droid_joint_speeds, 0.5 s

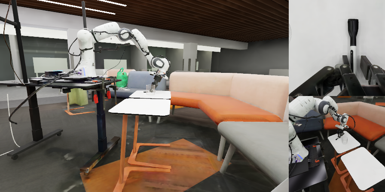R joints 25 70 5 -70 -4 111 0, 510 287 14, -44 -21 -87, -48 88 3, 26. Camera 859 -1233 256, -26 95 -19, 96 27 0

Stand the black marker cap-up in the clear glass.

[-0.02, -0.63, -0.03, -1.09, -0.03, 1.15, 0.06, 0.71]
